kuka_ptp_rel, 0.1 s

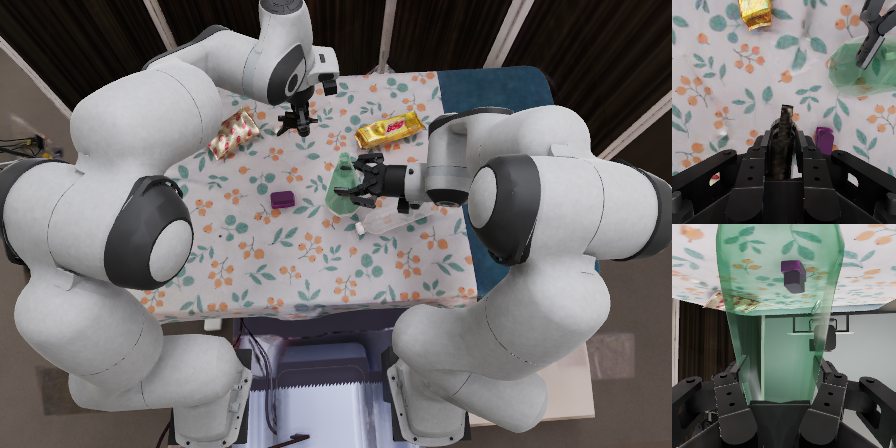R joints -34 16 30 -147 89 114 -24, 439 -63 160, 21 94 -26, -98 22 1, 56. L joints 3 13 -25 -114 5 126 10, 553 29 237, 0 -2 -100, -98 -17 0, 20. Camera -31 -43 1077, 36 0 -93, -2 -100 -1

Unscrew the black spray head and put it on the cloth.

R: GRIP(16.5)
L: PTP_REL {A1 -0.20, A2 1.04, A3 0.25, A4 -0.38, A5 0.53, A6 1.23, A7 -0.22}
L: GRIP(0.0)
